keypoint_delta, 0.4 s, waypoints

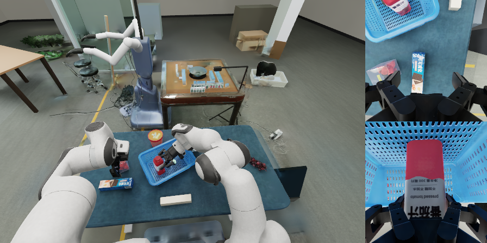R -163 963 531, -75 44 -49, 53 -4 -85, 56. L -333 771 405, 2 100 -1, 13 -1 -99, 85. Camera 1063, 0 72 70, 100 0 0

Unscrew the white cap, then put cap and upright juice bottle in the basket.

R497500505517495473474501540 L500499502500500499500500499
